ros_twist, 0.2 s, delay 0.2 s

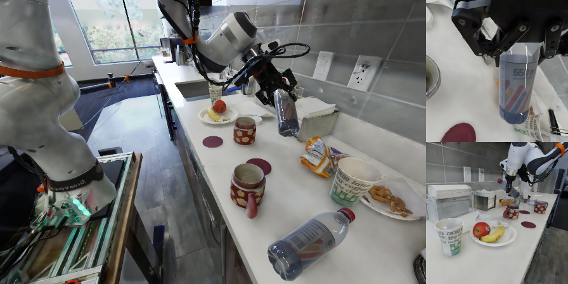R 686 53 181, 45 -52 -72, 44 -58 69, 64. Camera 316 -445 412, 17 81 -56, 97 -22 -4

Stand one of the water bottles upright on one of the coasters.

twist: {linear: {x: -0.108, y: -0.005, z: -0.045}, angular: {x: -1.02, y: 0.93, z: 0.97}}
gripper: {position: 0.024}
